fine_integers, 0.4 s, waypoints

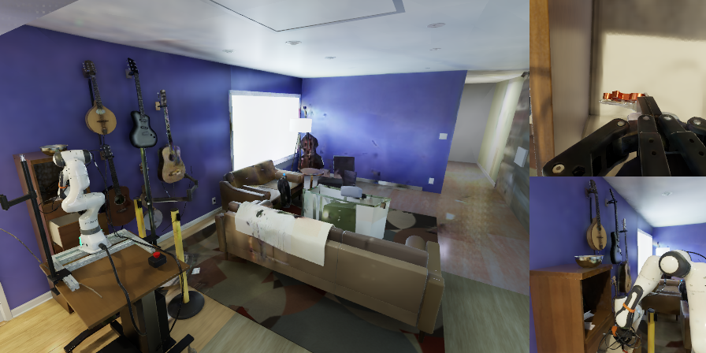R 441 -100 63, -1 0 -100, 99 14 -1, 2. Camera -2014 610 1016, 56 -78 -28, -81 -58 0
44059,-10018,6348,-20499,-23688,30,222

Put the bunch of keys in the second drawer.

47604,-11438,-2838,-21588,-22823,-35,0
